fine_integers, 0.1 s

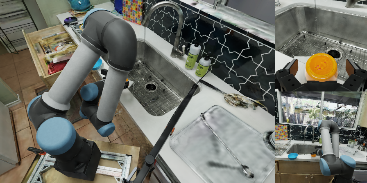R 453 -116 53, 81 -31 -49, -36 -93 0, 85. Camera -179 -315 734, 63 10 -77, 15 -99 0
45302,-11628,5327,25222,-4656,14684,8499

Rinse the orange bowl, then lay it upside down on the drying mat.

46913,-12150,3128,24716,-4578,15395,8500
